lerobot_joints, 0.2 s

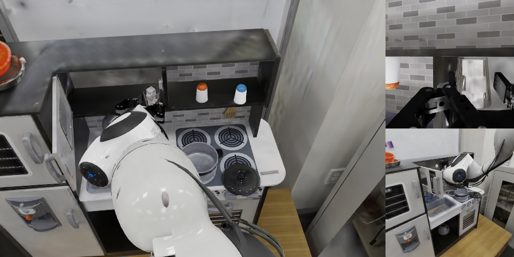R joints -4 28 9 -97 -122 146 129, 831 -6 237, 88 -40 -27, 41 91 0, 53. Camera 142 0 858, 66 -13 -74, -18 -98 0
{"j1.pos": -4.3, "j2.pos": 28.3, "j3.pos": 9.3, "j4.pos": -96.6, "j5.pos": -121.8, "j6.pos": 145.9, "j7.pos": 128.6, "grip.pos": 59}

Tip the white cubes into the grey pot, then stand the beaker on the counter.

{"j1.pos": -4.4, "j2.pos": 29.3, "j3.pos": 9.2, "j4.pos": -95.4, "j5.pos": -121.9, "j6.pos": 146.0, "j7.pos": 128.5, "grip.pos": 59}
